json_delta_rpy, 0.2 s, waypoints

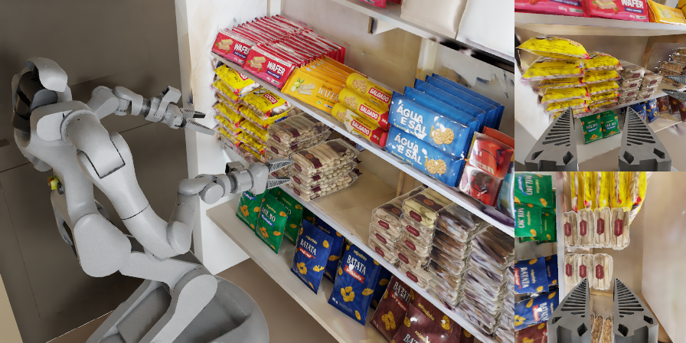R 429 -87 146, 98 5 -21, 21 1 98, 58. L 329 276 189, 86 -23 -45, -26 -96 0, 119. Base. Camera -624 -1432 1308, 47 68 -56, 82 -57 0

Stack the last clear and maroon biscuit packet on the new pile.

{"right": {"position": {"x": -4.2, "y": -0.5, "z": 0.8}}}
